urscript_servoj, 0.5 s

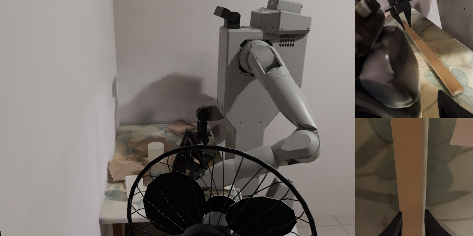R joints 29 -22 24 128 85 -32 92, 205 -123 21, -1 2 -100, 100 0 -1, 22. L joints -23 53 -9 -99 28 -43 81, 268 254 92, -23 -94 -23, -90 30 -32, 50. Camera 551 1733 893, -10 -93 -34, -99 11 0
servoj([0.5049, -0.3868, 0.4267, 2.2271, 1.4756, -0.5552, 1.6094]) # right
rq_move(191) # right
servoj([-0.4101, 0.9211, -0.1631, -1.7256, 0.4908, -0.7570, 1.4179]) # left
rq_move(112) # left

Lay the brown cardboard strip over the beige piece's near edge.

servoj([0.5048, -0.3868, 0.4275, 2.2271, 1.4741, -0.5574, 1.6094]) # right
rq_move(131) # right
servoj([-0.4100, 0.9208, -0.1631, -1.7266, 0.4887, -0.7544, 1.4179]) # left
rq_move(115) # left
